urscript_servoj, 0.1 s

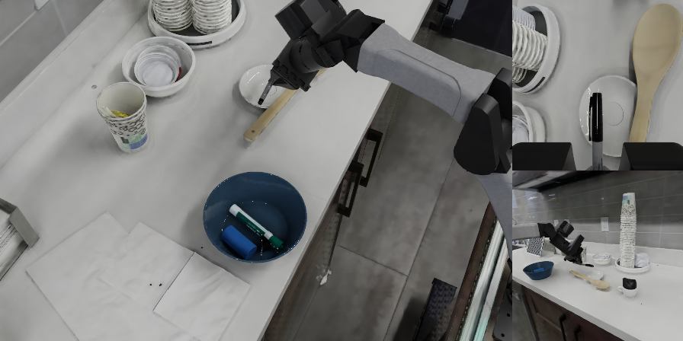R joints -11 129 128 -50 17 76, 570 -121 102, 53 -40 -75, -83 -7 -55, 7. Camera 254 554 895, 26 -49 -83, -89 -47 0
servoj([-0.1956, 2.2567, 2.2285, -0.8650, 0.2944, 1.3302])
rq_move(229)

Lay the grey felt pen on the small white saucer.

servoj([-0.1977, 2.2622, 2.2324, -0.8636, 0.2883, 1.3266])
rq_move(255)
